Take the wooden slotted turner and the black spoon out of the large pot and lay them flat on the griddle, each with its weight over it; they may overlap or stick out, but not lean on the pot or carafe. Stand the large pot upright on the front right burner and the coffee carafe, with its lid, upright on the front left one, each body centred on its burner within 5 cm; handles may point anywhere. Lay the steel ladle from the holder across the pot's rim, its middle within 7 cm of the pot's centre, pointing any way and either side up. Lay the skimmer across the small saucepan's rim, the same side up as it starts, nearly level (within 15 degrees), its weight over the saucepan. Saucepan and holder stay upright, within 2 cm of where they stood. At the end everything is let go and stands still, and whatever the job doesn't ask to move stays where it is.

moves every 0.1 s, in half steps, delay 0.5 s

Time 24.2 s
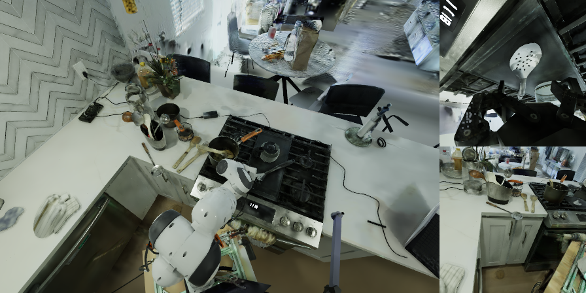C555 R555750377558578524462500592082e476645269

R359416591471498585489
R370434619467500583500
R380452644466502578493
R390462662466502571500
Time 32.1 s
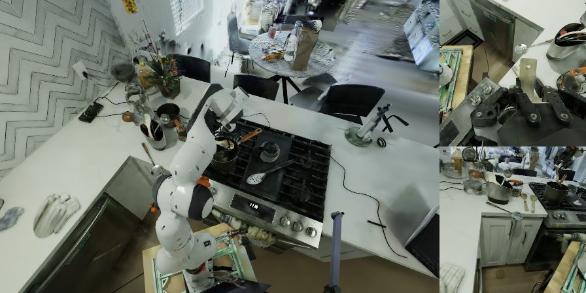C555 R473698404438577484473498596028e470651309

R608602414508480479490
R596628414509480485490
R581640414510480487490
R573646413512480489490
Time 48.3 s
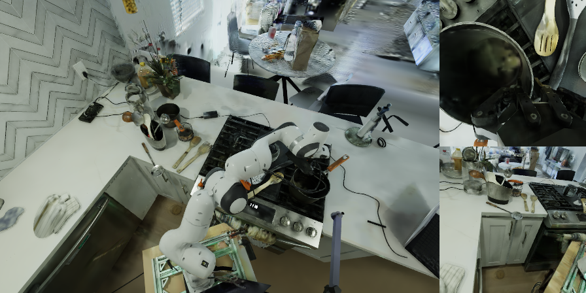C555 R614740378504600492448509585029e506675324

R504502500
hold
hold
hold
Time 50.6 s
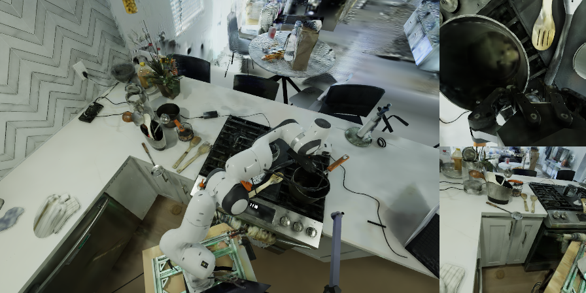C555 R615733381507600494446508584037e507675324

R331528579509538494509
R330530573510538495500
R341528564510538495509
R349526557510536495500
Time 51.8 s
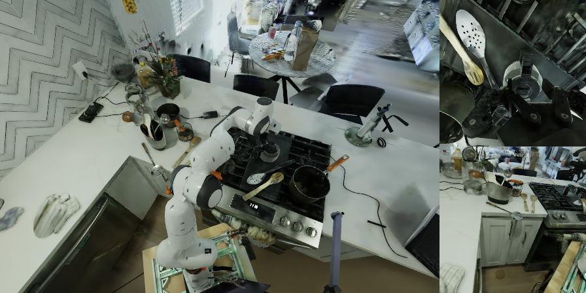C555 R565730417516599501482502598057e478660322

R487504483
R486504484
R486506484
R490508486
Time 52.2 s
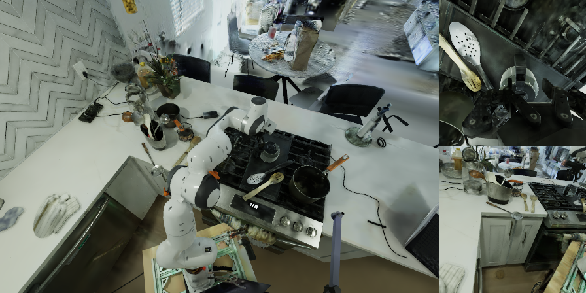C555 R561731419517599502486501599057e476660322

R495508490
R499506494
hold
R503500502
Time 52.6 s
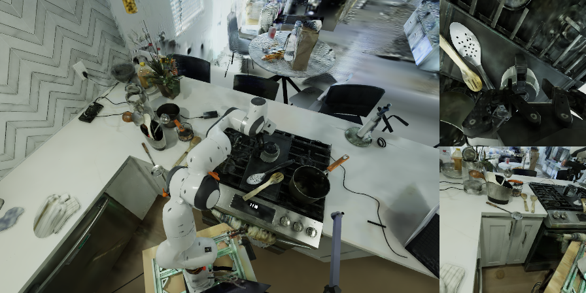C555 R560731418518598502487500599057e476659320

R502498504
R502498504
R502498504
R502498504
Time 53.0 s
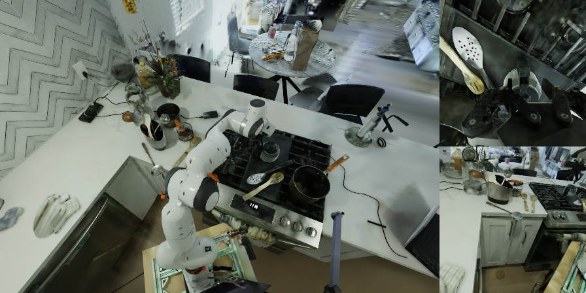C555 R559732416517599503488500599057e475657318

R505498503
R505498503
R505498503
R503498502
R503500502
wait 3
R505516503
R507528504
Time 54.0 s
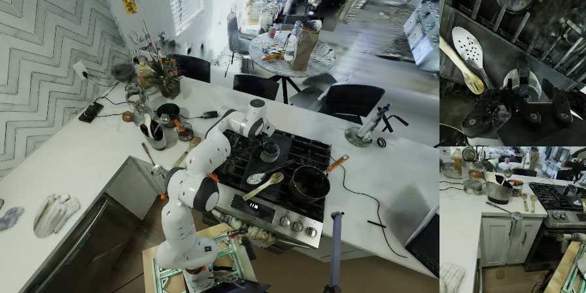C555 R559732416517599503488499599057e475657318

R511556505
R515578507
R514582504
R508578503
R502560504504498505500
R498544503504496505500
R493526503506496506500
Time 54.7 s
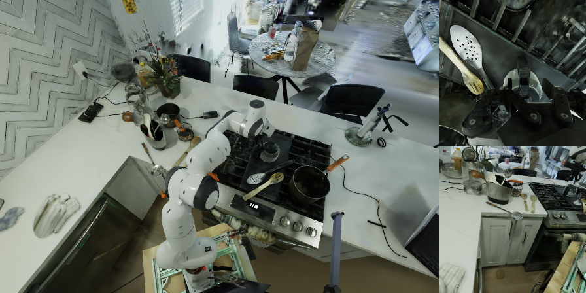C555 R560735417518598501488501599057e475658320

R491516504506496506500
R489510503505496508500
R490508501505496508500
R490508501505496508500
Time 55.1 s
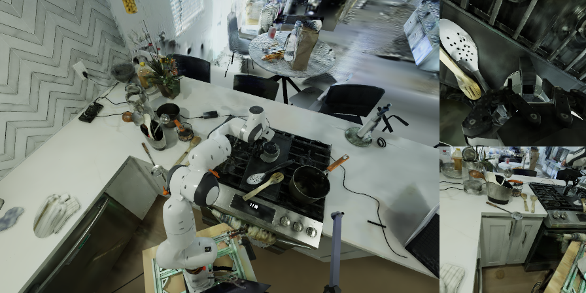C555 R563745417520598500489503599057e475661324

R490508501505496508500
R490506501506496506500
R493504500504496505500
R494500499
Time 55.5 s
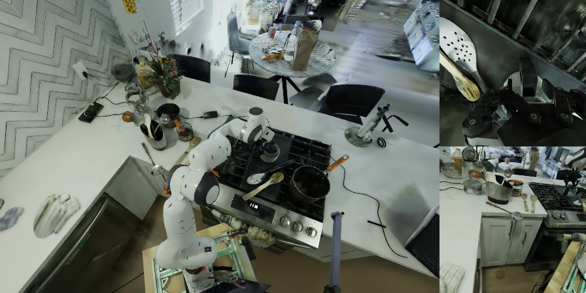C555 R563747417521598499489503599057e475662325

R493496496
R495494497
R497496498
hold
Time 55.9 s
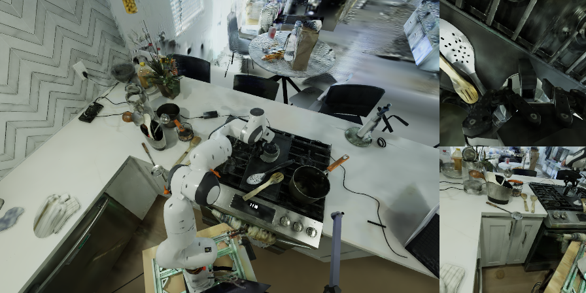C555 R563748418518598501488501599057e476662324

hold
hold
R502502501498502499460
R502502501499500497460
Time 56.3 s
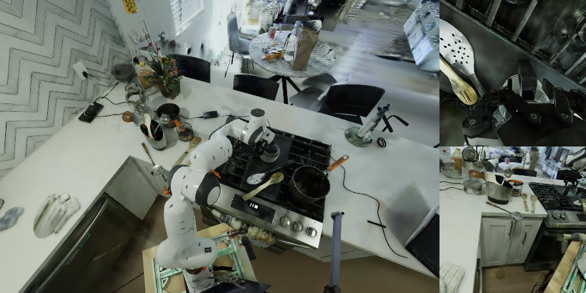C555 R562748417517599502487500599057e476661324

R502500501499502497460
R502500501498502499460
R501500498498502499466
R501500498498502499474
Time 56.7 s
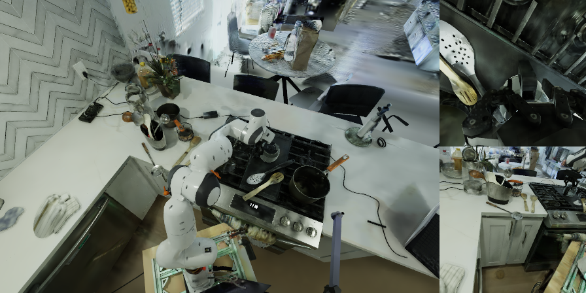C555 R562748417517599503487500599055e476661323

R501500498498502499474
R501500498498502499474
hold
hold
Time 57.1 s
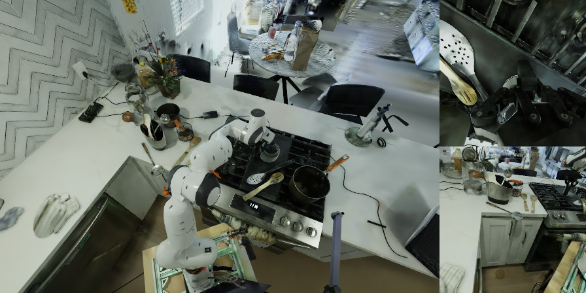C555 R562748417517599503487499599026e476661323

hold
hold
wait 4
R501484498
R501468498
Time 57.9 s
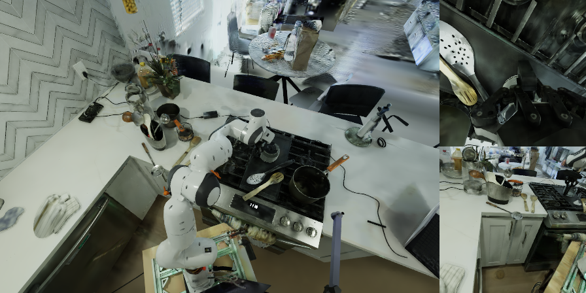C555 R562748417517599503488499599026e476661323

R484446499500504500490
R467424501501506498490
R419430502503516499490
R376442499504524500490
R337460493504532500490
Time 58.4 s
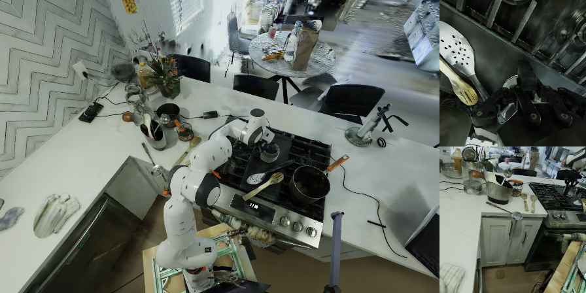C555 R562748417517598502488500599026e476661323

R314478486505538503490
R304486478505540503490
R305488473506542506490
R315488472506540506490
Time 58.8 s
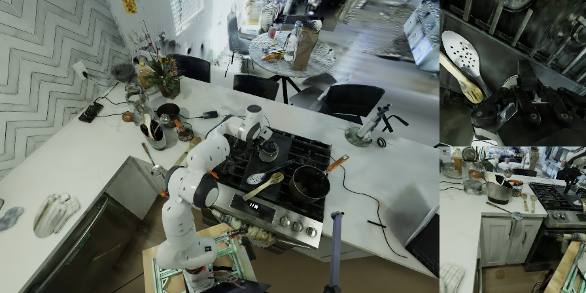C555 R557742417519598499494502600026e474659321

R324486473506538506490
R350488476507532504490
R374492479507526504490
R417502482506518506490
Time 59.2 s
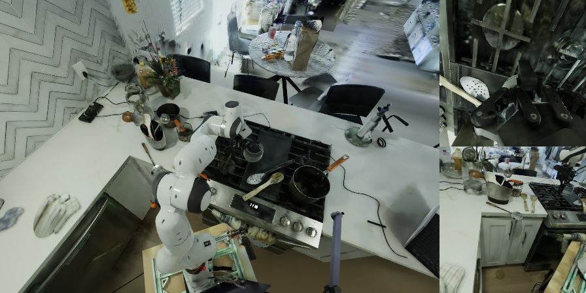C555 R530740418520598495514502599026e467654313

R449512483504510505490
R476514485504506505490
R489516491504502505490
R491512499507500504490
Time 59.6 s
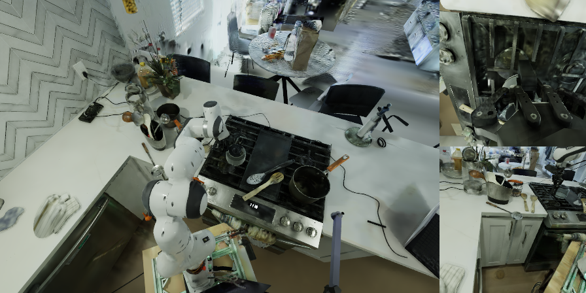C555 R505741416519598492533501594026e464651307

R492510505507498504490
R491504506508498503490
R492498509508498503490
R492494509508498503490
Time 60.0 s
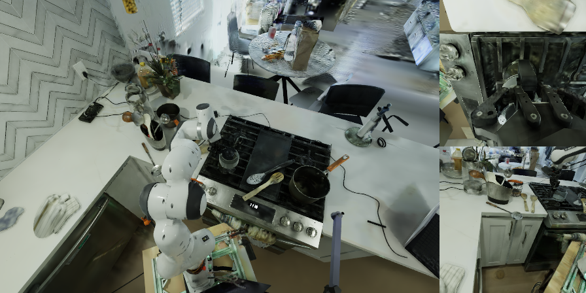C555 R497744413518598490539502592026e463650305

R492492509507498504490
R492492509507498504490
R492492509507498504490
R491492506507498504490
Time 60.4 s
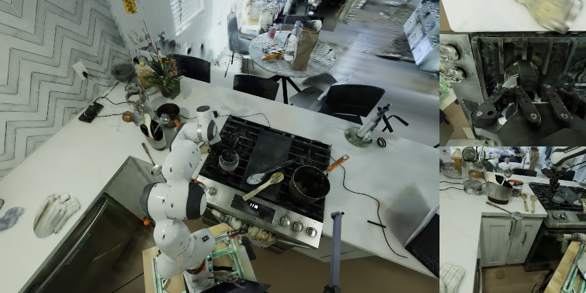C555 R497747412518598490540502592026e463650305

R493492503505498503490
R497494498
R499496497
R500498496
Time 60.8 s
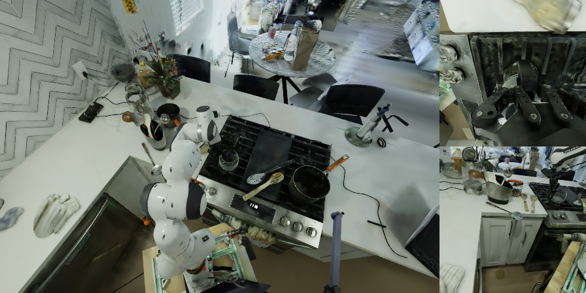C555 R497747413518598491539502592026e463650305

hold
hold
hold
hold
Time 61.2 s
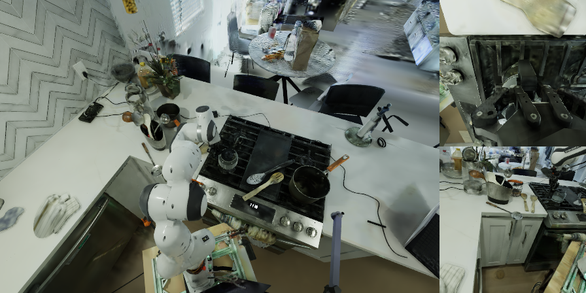C555 R496746414517598493539500592026e464649304

hold
R503500502
R503500502
R503500502
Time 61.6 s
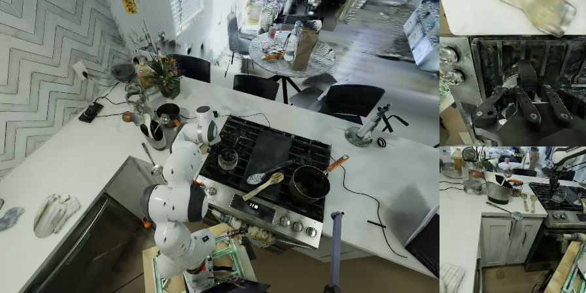C555 R496746413516598494539500592026e464649303

R503500502500500500522
R503500502500500500522
R503500502500500500522
R502502501498500499514
R502502501498500499505
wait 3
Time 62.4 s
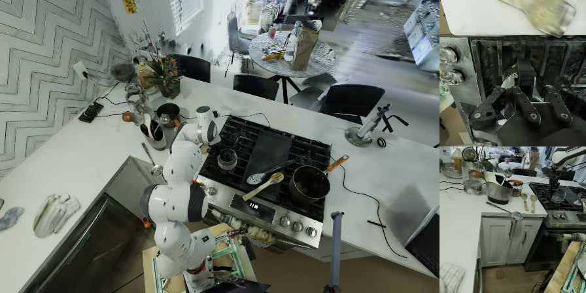C555 R496746413516599494539499592039e464649303

hold
hold
hold
hold
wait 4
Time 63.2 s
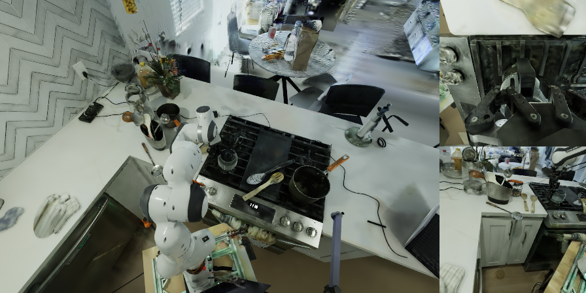C555 R496746414516598494539499592048e464649303

R499498497
hold
hold
hold
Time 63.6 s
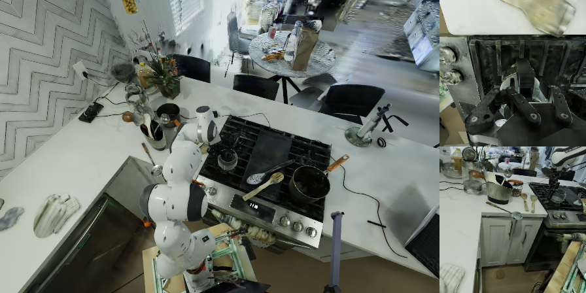C555 R496746414517598494539499592048e464649304

hold
R497488498
R496474500
R489442503
R485414505503498502500
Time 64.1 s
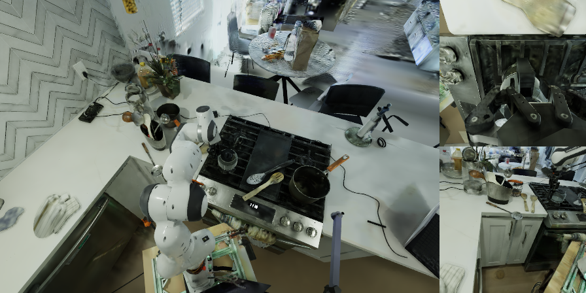C555 R496746414517598493539500592048e464649304

R456410518510492504500
R429418527515486507500
R392436541521478508508
R366450553527472510508
R350458564530470512511
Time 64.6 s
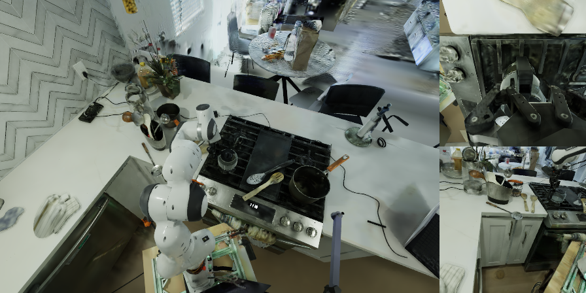C555 R496742414517598493539500592048e464649303

R343462572535468515505
R342462574537468516509
R343462572537466516505
R344462570537466516510
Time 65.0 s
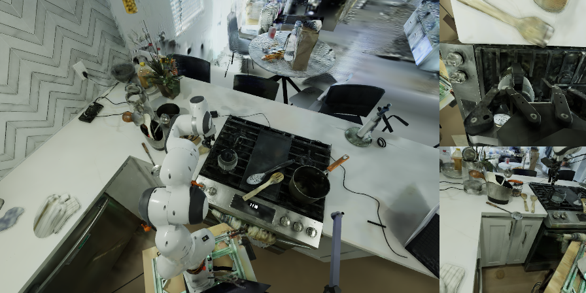C555 R487730419515599501533495594054e464648300

R345460568536466518505
R345462571536466518509
R347464572535468515505
R356466573534470514508
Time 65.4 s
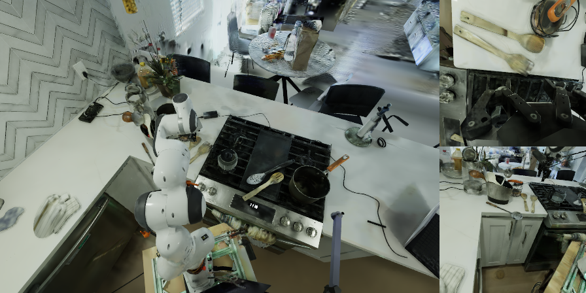C555 R464724431508598518519480596065e462648299

R362470575532472513500
R385474568527476510506
R407478560524482508500
R431484547517486506500
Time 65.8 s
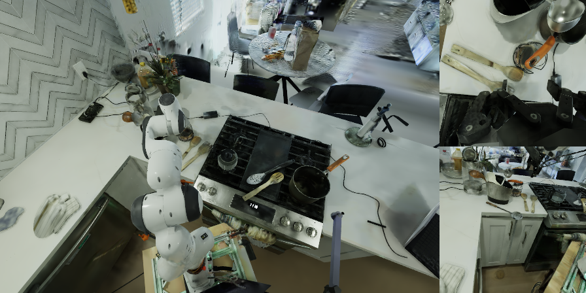C555 R440717441496593536504464593076e460648299

R446488537516490505500
R465492526511494505500
R478494520507496504500
R485496512505498503500
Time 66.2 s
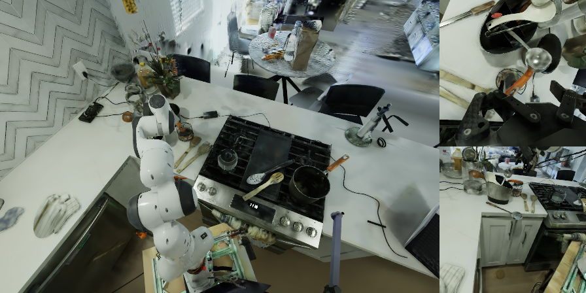C555 R421713449485587547494452587083e455649302

R489496510
R490498508
R490500508
R491500506
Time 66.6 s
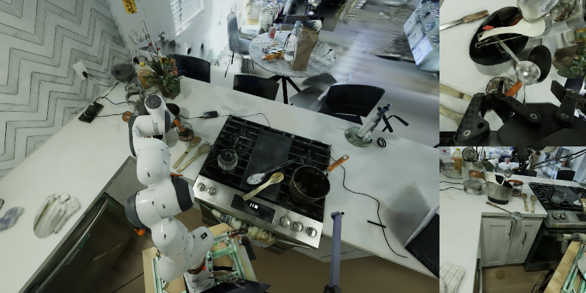C555 R414711453482584551490447584084e453651304

R494502506
R498500503
hold
hold
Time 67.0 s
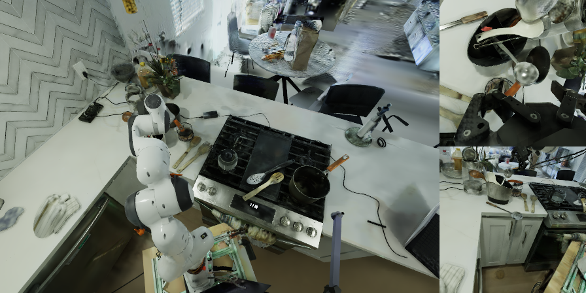C555 R414710454481584551490446584084e452651305

hold
R500510507
R497522517499502502500
R492546535499504502500
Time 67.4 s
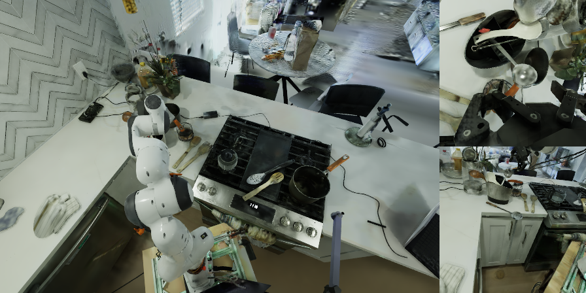C555 R412711455480583552490445583084e452651305

R490568550500506500500
R488570554
R487564551
R489546540
R493528531
R497512520
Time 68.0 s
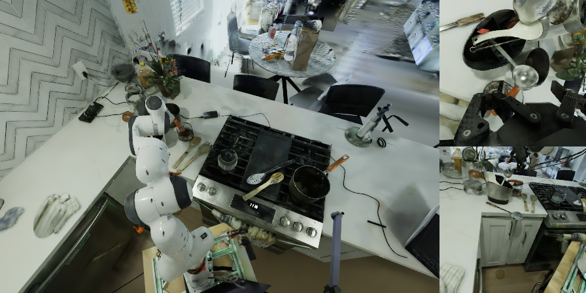C555 R412714457480583552492445583084e451652307

R498500511
R499496506
R500496504
hold
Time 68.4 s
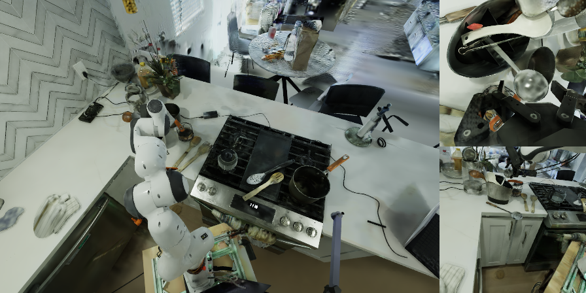C555 R410724463481583553493445583084e447656314

hold
R499500502500500500460
R500500500500500500460
R498500499498500499460
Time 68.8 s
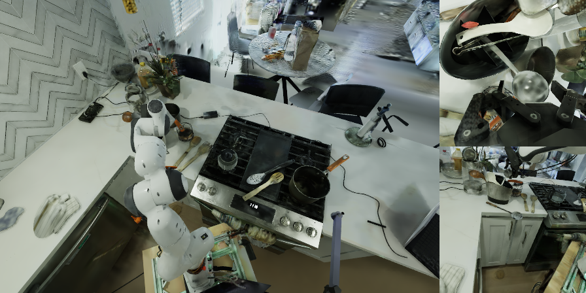C555 R410725465481583553493445583084e446658315

R500500500498500499460
R499502497498500499460
R501502498498500499460
R501502498497500501460
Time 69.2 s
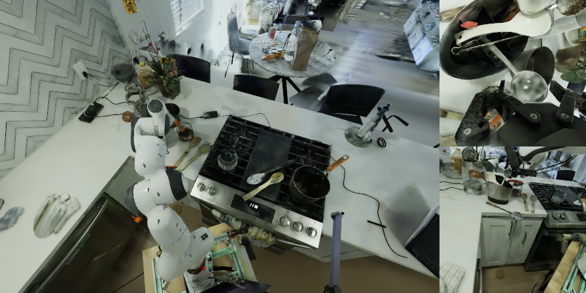C555 R410725465481583553493445583076e446658316

hold
hold
hold
hold
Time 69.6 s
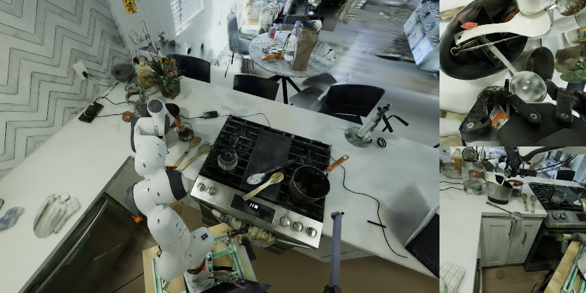C555 R410725465481582553493445583067e446658316

hold
hold
hold
hold
